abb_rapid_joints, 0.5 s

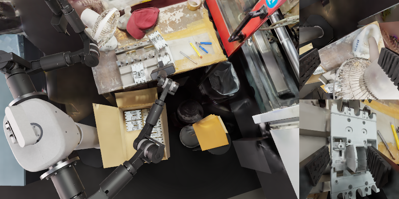R joints -15 103 38 -29 56 60 -48, 732 78 104, 40 44 -80, 92 -24 32, 51. L joints -2 107 -119 -99 110 151 -44, 341 501 292, -1 -2 -100, 65 76 -2, 80. Camera 413 -279 1342, 10 17 -98, 86 -51 0
T_ROB_R: MoveAbsJ [-15.0,103.1,38.2,-29.1,55.6,60.0,-48.2], vmax, fine, tool0;
T_ROB_R: g_MoveTo 51.5;
T_ROB_L: MoveAbsJ [-2.1,106.9,-118.9,-98.6,110.3,150.8,-44.1], vmax, fine, tool0;
T_ROB_L: g_MoveTo 80.0;

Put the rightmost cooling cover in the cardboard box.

T_ROB_R: MoveAbsJ [-11.3,100.5,39.3,-33.6,59.0,67.3,-50.4], vmax, fine, tool0;
T_ROB_R: g_MoveTo 10.4;
